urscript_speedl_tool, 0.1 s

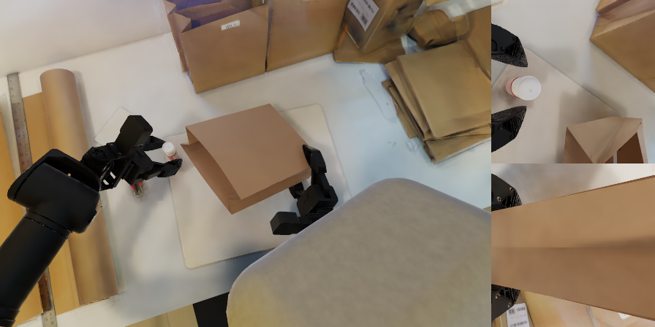R 131 830 251, -22 37 90, 36 -83 42, 69. L -188 843 263, 46 79 41, 68 -1 -73, 55. Camera 909, 0 96 27, 100 0 0

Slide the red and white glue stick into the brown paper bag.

speedl(in_tool([0.000, 0.000, 0.000, 0.00, 0.00, 0.00]), a=5) # right
rq_move(180) # right
speedl(in_tool([0.008, -0.002, -0.001, -0.02, 0.02, 0.07]), a=5) # left
rq_move(219) # left
